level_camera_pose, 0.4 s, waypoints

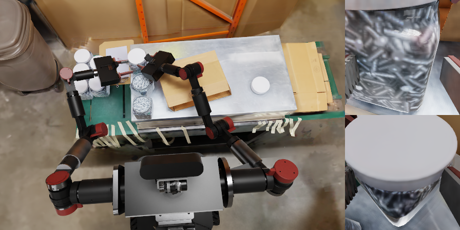R -144 1024 592, -65 56 52, 62 -2 79, 60. L -230 1071 590, 90 25 34, 35 0 -93, 58. Camera 1303, 0 96 30, 100 0 0
R464756398435556552562498579060 L443768397590525534535500407058

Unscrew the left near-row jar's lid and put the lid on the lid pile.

R464757398435556552562499579050 L443768397591525533535500406066
